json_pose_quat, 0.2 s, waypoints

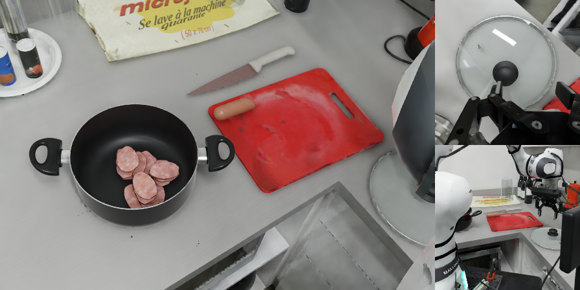R 472 -340 126, 1 0 -100, 39 92 0, 80. Camera 9 199 857, 57 -12 -81, -6 -99 10
{"arm": {"position": [0.472, -0.340, 0.126], "rotation": [0.005, 0.200, 0.980, 0.000], "gripper": 0.080}}

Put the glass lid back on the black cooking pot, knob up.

{"arm": {"position": [0.481, -0.365, 0.120], "rotation": [-0.003, 0.174, 0.985, -0.003]}}
